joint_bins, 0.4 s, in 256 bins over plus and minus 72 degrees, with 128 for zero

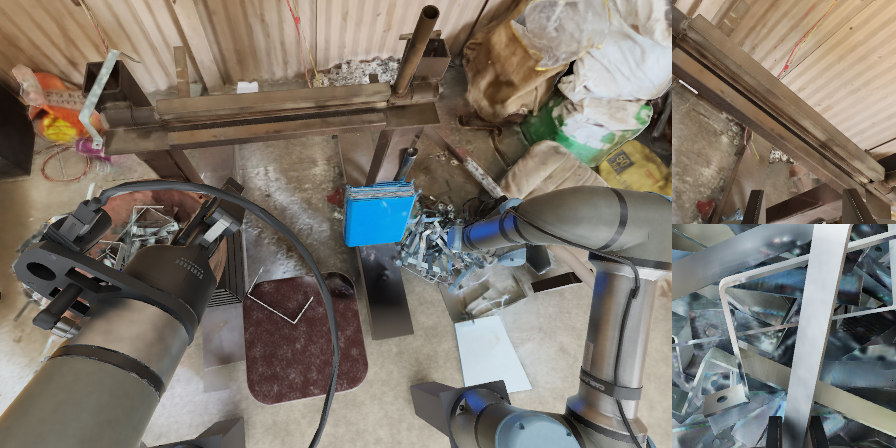R joints -106 -158 -101 -11 88 -106, 506 -617 100, 0 0 -100, 100 0 0, 15. L joints -95 -55 -122 -36 80 -44, 406 111 916, 83 -25 -50, 18 -73 66, 46. Camera 228 23 1286, 33 -11 -94, -16 -99 6

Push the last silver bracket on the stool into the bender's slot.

128 132 126 126 128 128 64 128 128 128 128 128 128 134
